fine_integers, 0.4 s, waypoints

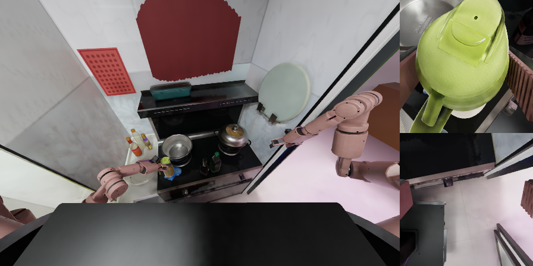R 436 -438 397, 30 0 -95, 4 -100 1, 81. L 422 218 255, 57 -39 -72, -57 -82 0, 59. Base. Camera 59 -1 904, 69 0 -72, 0 -100 0
43630,-43788,39680,31010,582,4769,8140,42225,21835,25489,26038,-8157,10419,5914,0,0,0

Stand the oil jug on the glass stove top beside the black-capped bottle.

43631,-43741,39659,31020,597,4766,8140,42111,19482,26222,26038,-8157,10419,1800,-3,2,-6
